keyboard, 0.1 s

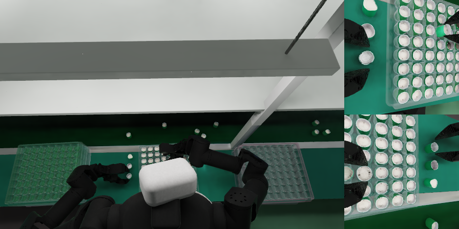R -40 1275 293, -50 87 -3, -6 0 100, 30. L -247 1286 197, 50 86 3, 7 0 -100, 42. Camera 1334, 0 91 41, 100 0 0

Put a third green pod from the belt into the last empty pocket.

R> f2 x12 L> r2
